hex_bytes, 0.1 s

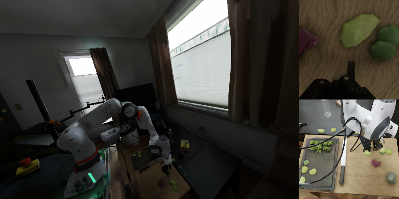R 23 817 588, -1 100 -1, 68 2 73, 53. Camera 885, -4 22 97, 98 18 0

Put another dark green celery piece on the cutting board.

800800800800800800621
